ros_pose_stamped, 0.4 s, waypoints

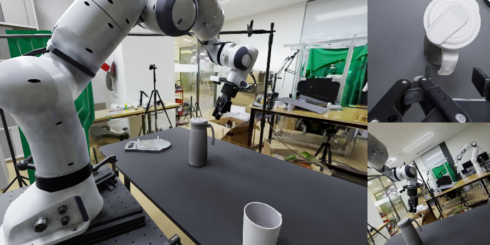R 633 46 252, -36 25 -90, 56 83 0, 55. Camera -21 -492 456, 62 74 -27, 77 -64 0
pose: {position: {x: 0.6330, y: 0.0463, z: 0.2522}, orientation: {x: -0.288, y: -0.931, z: -0.067, w: 0.213}}
gripper: {position: 0.0547}

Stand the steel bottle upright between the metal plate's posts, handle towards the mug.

pose: {position: {x: 0.6087, y: 0.0668, z: 0.1849}, orientation: {x: -0.279, y: -0.935, z: -0.063, w: 0.210}}
gripper: {position: 0.0552}
